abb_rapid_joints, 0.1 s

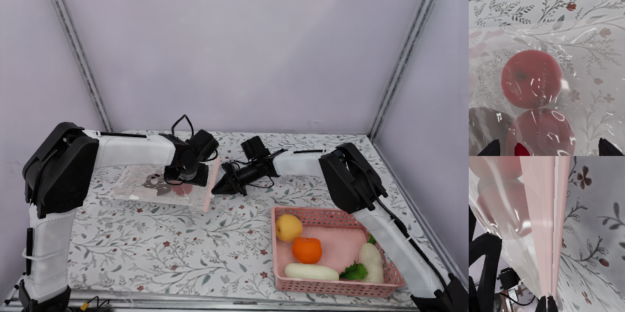R joints 39 151 116 -11 -57 58, 379 84 47, -23 89 -40, -6 -42 -90, 0. L joints -39 119 85 -36 -32 -30, 412 179 83, 58 22 -79, 2 -97 -26, 80. Camera -181 6 668, 76 2 -64, 2 -100 -1
T_ROB_R: MoveAbsJ [38.6,151.2,115.6,-11.5,-57.0,57.7], vmax, fine, tool0;
T_ROB_R: g_MoveTo 0.0;
T_ROB_L: MoveAbsJ [-38.8,118.5,85.1,-36.3,-31.9,-29.8], vmax, fine, tool0;
T_ROB_L: g_MoveTo 80.0;

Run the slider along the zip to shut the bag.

T_ROB_R: MoveAbsJ [39.7,148.8,110.1,-8.7,-57.0,58.7], vmax, fine, tool0;
T_ROB_L: MoveAbsJ [-38.0,119.6,84.5,-36.1,-28.3,-30.4], vmax, fine, tool0;
T_ROB_L: g_MoveTo 80.3;
